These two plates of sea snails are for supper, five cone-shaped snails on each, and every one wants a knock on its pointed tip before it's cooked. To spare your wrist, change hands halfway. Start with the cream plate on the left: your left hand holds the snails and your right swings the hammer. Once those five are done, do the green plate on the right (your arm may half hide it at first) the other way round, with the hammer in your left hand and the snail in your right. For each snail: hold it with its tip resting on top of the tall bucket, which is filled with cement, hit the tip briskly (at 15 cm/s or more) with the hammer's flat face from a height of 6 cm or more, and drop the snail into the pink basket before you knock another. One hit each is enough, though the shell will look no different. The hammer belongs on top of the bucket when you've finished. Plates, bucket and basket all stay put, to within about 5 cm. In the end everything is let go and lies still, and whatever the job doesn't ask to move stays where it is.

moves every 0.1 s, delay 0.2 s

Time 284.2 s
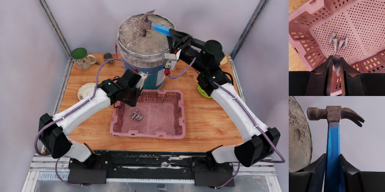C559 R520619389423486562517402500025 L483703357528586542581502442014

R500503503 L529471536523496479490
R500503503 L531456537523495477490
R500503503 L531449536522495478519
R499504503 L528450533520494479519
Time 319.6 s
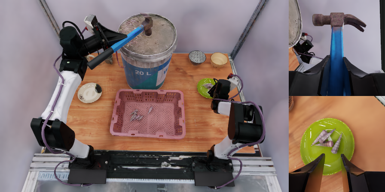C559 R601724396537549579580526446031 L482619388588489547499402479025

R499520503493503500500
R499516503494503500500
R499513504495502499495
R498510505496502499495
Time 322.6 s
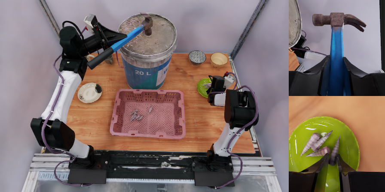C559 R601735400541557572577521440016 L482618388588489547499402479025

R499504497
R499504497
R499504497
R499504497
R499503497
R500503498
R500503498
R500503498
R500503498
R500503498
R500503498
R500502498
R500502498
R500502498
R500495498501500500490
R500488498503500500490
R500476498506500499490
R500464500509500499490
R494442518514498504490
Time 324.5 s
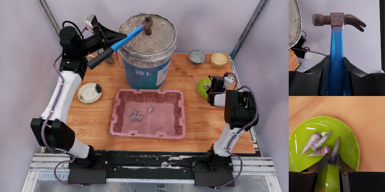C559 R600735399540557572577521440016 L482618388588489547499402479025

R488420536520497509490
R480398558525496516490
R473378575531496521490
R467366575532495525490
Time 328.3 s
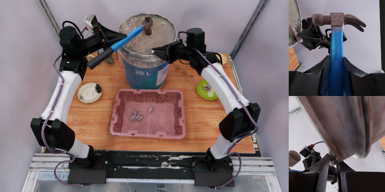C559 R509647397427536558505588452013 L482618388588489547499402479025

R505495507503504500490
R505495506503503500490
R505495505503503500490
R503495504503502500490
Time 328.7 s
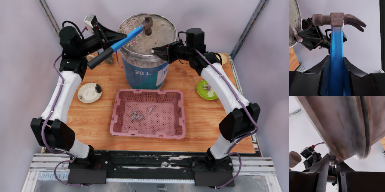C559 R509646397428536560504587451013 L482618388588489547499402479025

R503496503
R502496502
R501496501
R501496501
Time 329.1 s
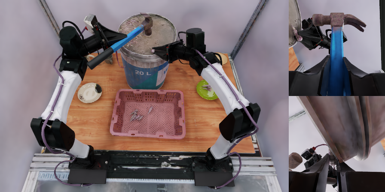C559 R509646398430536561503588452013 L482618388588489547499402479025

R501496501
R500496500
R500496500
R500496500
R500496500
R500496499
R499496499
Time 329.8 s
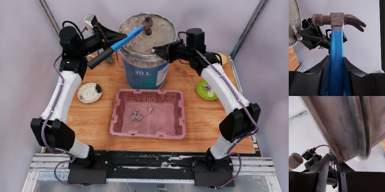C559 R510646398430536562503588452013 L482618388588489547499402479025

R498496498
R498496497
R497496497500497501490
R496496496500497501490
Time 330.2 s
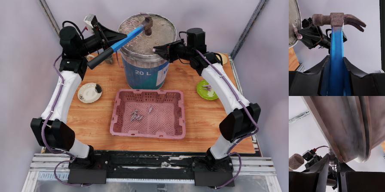C559 R511646399431536563503588453013 L482618388588489547499402479025

R496496496500497501490
R497498497 L512499505500503500490
R497499497 L524498511501506500490
R497499497 L531498515501508500490
R497499498 L534501516500509501490
R497499498 L524505511499506501490
R497499498 L512504506499503501490
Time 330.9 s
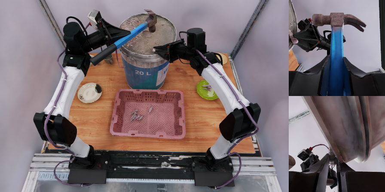C559 R510646399431536563503588453013 L488617391590488542497403477025

R497499498 L505503500
R498499499 L503502499
R498499499 L503502499
L503502499
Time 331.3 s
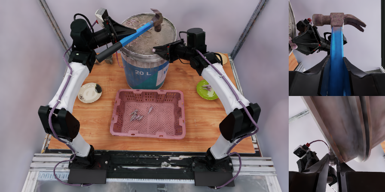C559 R510646399430536562503588453013 L490617393591488540497403477025

L503502499
L503502499
L503502499
L502502500
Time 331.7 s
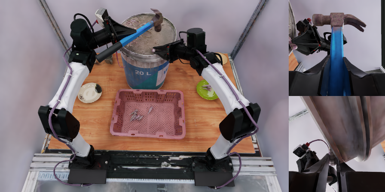C559 R510646398430536562504588453013 L491617393591488540497403477025

L500502501
L500502501
L500502501
L500502501
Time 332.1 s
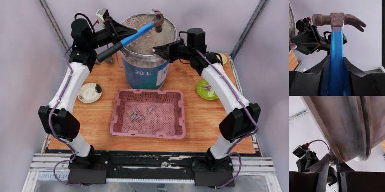C559 R510646398430536562504588453013 L491617392591489539498403477025

L500502501
L500502501
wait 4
R501500501498501501490 L497500500
R501500501497502503490 L495499499500499500490
R501500500497502503490 L495498499
R500500500497502502490 L497499498
L498523501493500501490
L498547504487500502490
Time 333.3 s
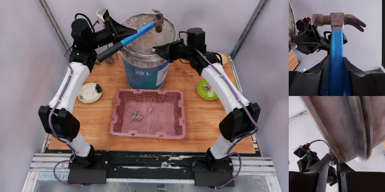C559 R510646399430536562502588452013 L491618392591489539498403477025

L500580510478500504490
L500601512471500506490
L499572507479500504490
L498542502487500503490
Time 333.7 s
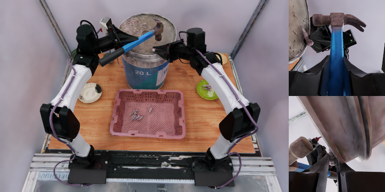C559 R510646399430536562501587451013 L492636395591498541501400493025

L497500495497501501490
L496463488506501499490
R501485500504500501490 L477445478511496498490
R501469500508500503490 L459430468517492497490
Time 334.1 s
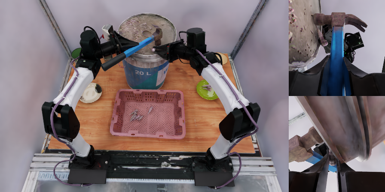C559 R510646399430536561501587450013 L492637396591498542501400493025

R512451493516499497490 L461442469515492498490
R523434486524497491490 L471456472512495498490
R542444470530493477490 L489475478507500499490
R558461457532491464490 L500491488502502500490
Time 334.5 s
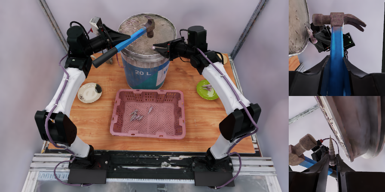C559 R511638398429531564501591458013 L481621391586490550500402481025

R552496448530487454490 L501497494
R537516441528483449490 L501497494
R513544446524478446490 L501497494
R498565455522476445490 L500497494
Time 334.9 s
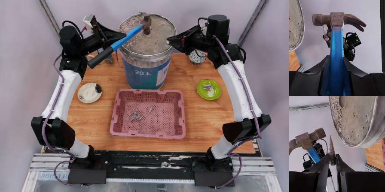C559 R526629389437535569534593484013 L481619390587490549500402479025

R487583464519475446490 L500496495
R484590471518476447490 L500496496
R488583473520476450490 L500496496
R491573474524476452490 L500496497
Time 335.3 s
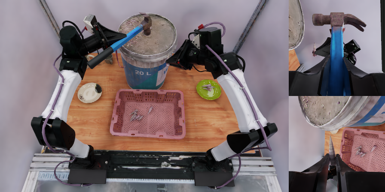C559 R521652376442557559574566509013 L481620389587490548500402480025

R496565477526475457490 L500496497
R500561480527475460490 L500496497
R503558491524481471490 L500496497
R503557499520486480490 L500497498
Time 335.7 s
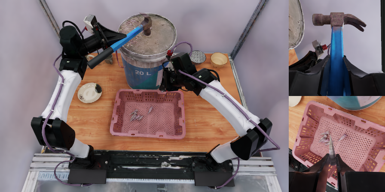C559 R516680363457574552589525538013 L481619389587490548500402480025

R503542507516493490490
R499526511514496497490
R494503512513497502490 L500501502
R493491511511497503490 L499501502
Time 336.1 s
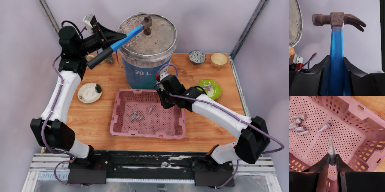C559 R519702359466578553587504549013 L481618388587489548500402479025

R493485509510498503520 L500501502
R495485506508498503520 L500501502
R496487504506498502518 L500501502
R497489502505498501500 L500501502
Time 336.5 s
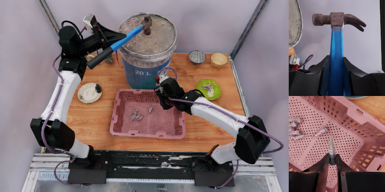C559 R518703362465574557587503550030 L481618388587489548500402479025

R498491501504498501500 L500501502
R498494500503498500500 L500501502
R500497500
R516500509497508500500
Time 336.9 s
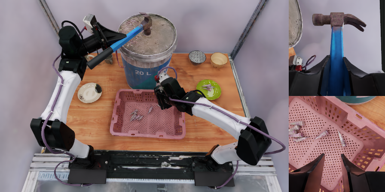C559 R517700362463571560586502551032 L481618388587489548500402479025

R532501518493516501500
R559500530487530503500
R579498537482541505500
R585496540479549508500
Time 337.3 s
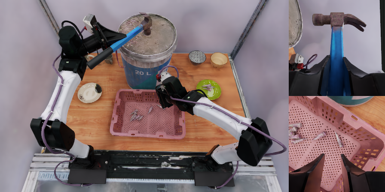C559 R524700366469572562590502543032 L481618388587489548500402479025

R583501538476552511500
R578510538474554513515
R575516539474556514515
R569523543476556515511
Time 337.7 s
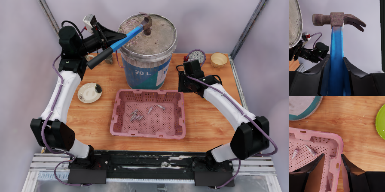C559 R551696383495579561599512493035 L481618388587489548500402479025

R566529545479556514500
R565539543481555513500
R566545540482554511500
R567549531484552509500
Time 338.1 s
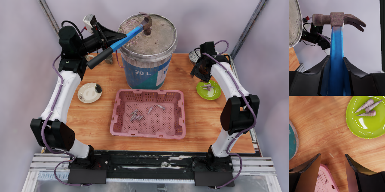C559 R573701402513588546580518442046 L481618388587489548500402479025

R568551524485550508500
R556545510487542506500
R546537502489535505500
R527523493491523503500
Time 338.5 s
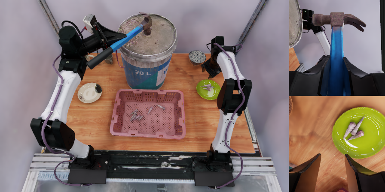C559 R593715416522593529545516412046 L481619388587489548500402479025

R514512490493515502500
R506507489494509501500
R504506490495507501500
R504506490495506501500
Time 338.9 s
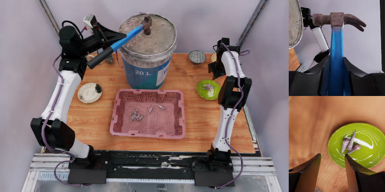C559 R599719417525594522530514406046 L481619388587489548500402479025

R504506490495505501500
R503506491495504501500
R502506494496503501500
R502506496497502500500
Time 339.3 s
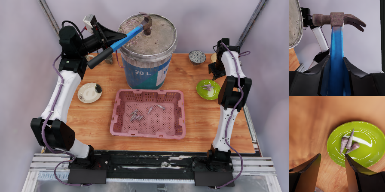C559 R599720415525595519527512405046 L481619388587489548500402479025

R502504497
R502502498
R502500500
hold
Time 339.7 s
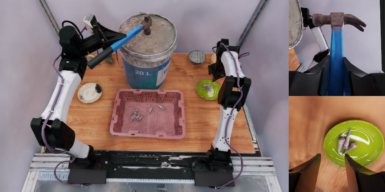C559 R599721414525596516526510404046 L481619388587489548500402479025

hold
hold
hold
hold
hold
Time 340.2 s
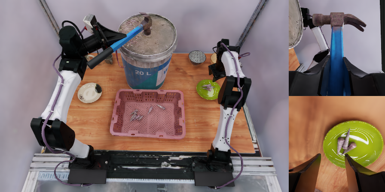C559 R600721414525596516525510404046 L481619388587489548500402479025

R500500496502507505500
R501500491503515509500
R502501481505529516500
R500493476508539522500
R497482477512545523500
R495475482514546523500
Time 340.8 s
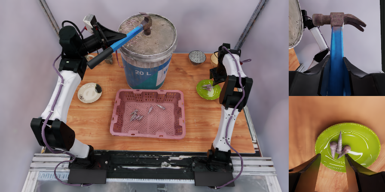C559 R602728407519598507505506400046 L481619388587489548500402479025

R492477489513539520500
R490483493511532518500
R489487500508521513500
R489488503507512509500
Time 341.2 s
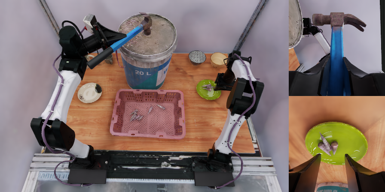C559 R604725399507599509464511407046 L481619388587489548500402479025

R491487506506506506500
R492487504505503504500
R492486502505501503500
R492486502504501503500
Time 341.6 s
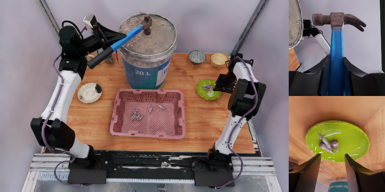C559 R603725399503599511454511412046 L481619388587489548500402479025

R493488501504500503500
R495491502503500502500
R496497500
R498501499
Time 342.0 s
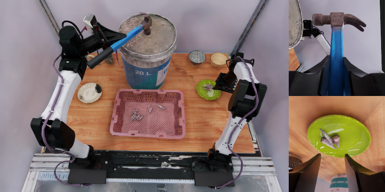C559 R602722400501599515453514413046 L481619388587489548500402479025

R499503499
R500502499
R501502500
hold
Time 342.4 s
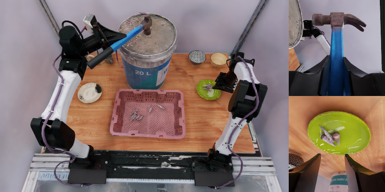C559 R601722399500599515453513413046 L481619388587489548500402479025

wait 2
R500515500496501500480
R499529499493503502480
R500539499491503502485
R500547498489503503500
R500541499491501502500
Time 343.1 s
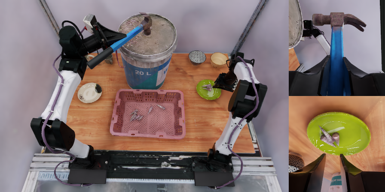C559 R601725399500599513451511413027 L481619388587489548500402479025

R500531500493501501500
R501520502496501500500
R501516503496501500500
R501513503
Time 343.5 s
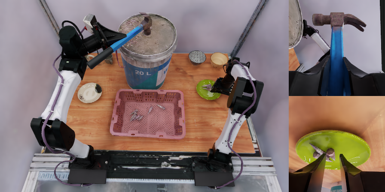C559 R601734398497600505450503413027 L481619388587489548500402479025

R501511503
R501509501
R500508501
R501507501
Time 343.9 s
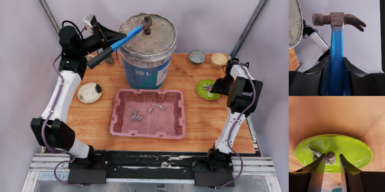C559 R601736399497600505450503414027 L481619388587489548500402479025

R500507500
R500505499
R499502498
hold
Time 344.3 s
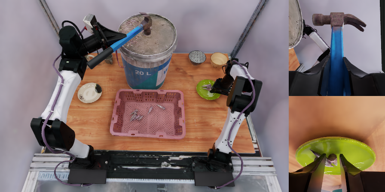C559 R602738400497600504449502414027 L481619388587489548500402479025

R499500498
hold
hold
hold
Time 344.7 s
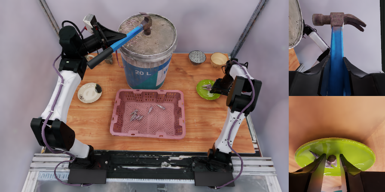C559 R602738399498600503449501414027 L481619388587489548500402479025

R497500495499497501500
R494501492498496501500
R490501494498494501500
R486501497498494501500
R488503498498494501500
R493505499498495501500
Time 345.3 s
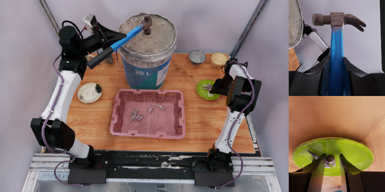C559 R600738399497600502451500413027 L481619388587489548500402479025

R498505499499497501500
R501504499
R501503499
R501503499
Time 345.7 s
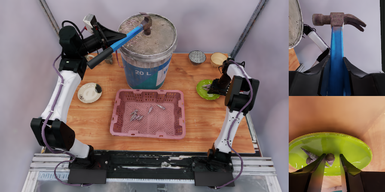C559 R598738399497600500453499412027 L481619388587489548500402479025

R501503499
R501503499
R501503499
R501503499
R500503499
R499503500
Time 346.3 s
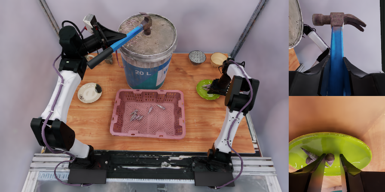C559 R598738399497600500454499411027 L481619388587489548500402479025

R499503500
R499503500
R499503500
R499502500500500500474
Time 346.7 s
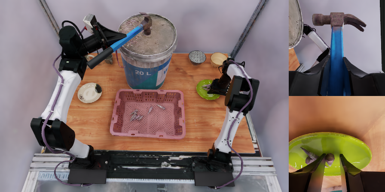C559 R598738399497600500455499411027 L481619388587489548500402479025

R499501500500500500474
R499501498499500500483
R500501498499500500487
R500501498499500500487
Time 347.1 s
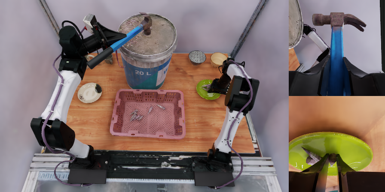C559 R598738399497600501455500411014 L481619388587489548500402479025

R500501498499500500487
R500501498
R500501498
R500501498
R500501498
R500501498
R500501498
R500501498
R500501498
R500501498
R500501498
R500501498
R500494498501500500490
R499487498503500499490
R500477499505500499490
R499466499508500498490
R494442508515496497490
R488418520524491495490
R481396535533484494490
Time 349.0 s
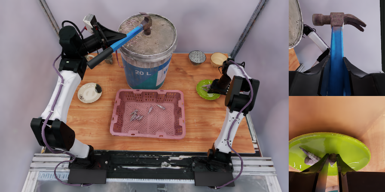C559 R597738397496600500455499411014 L481619388587489548500402479025

R471385543538478494490
R463383544540474494490
R460384542540473494490
R459383532540473493490
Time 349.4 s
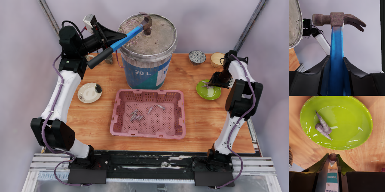C559 R591716404499597522471521407014 L481619388587489548500402479025

R459378527541474492490
R458374520543474492490
R457369514544474492490
R457368506544474492490
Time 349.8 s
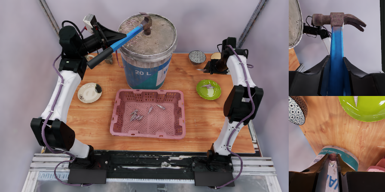C559 R580693411495589545495545411014 L481619388587489548500402479025

R457367499545475492490
R458368490545476491490
R458368483545476491490
R456367477546476491490
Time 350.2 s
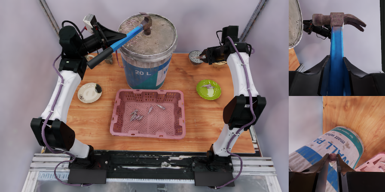C559 R569669411488574566518567428014 L481619388587489548500402479025

R455367473548476490490
R447376475548475490490
R440382477548474489490
R433405493543476491490
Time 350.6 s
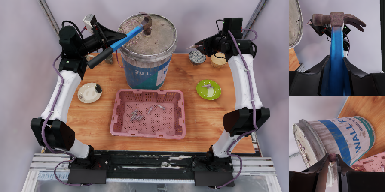C559 R556644406477555580538581456014 L481619388587489548500402479025

R430427507538479492490
R431454520531484494490
R432475529525487494490
R444483526520491496490
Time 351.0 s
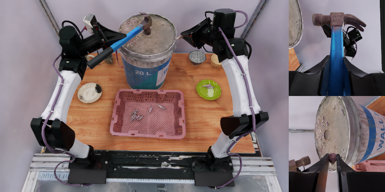C559 R534631407460537584553584489014 L481619388587489548500402479025

R456478519520494498490
R476474509517497500490
R489474504515499502490
R496479501511500502490
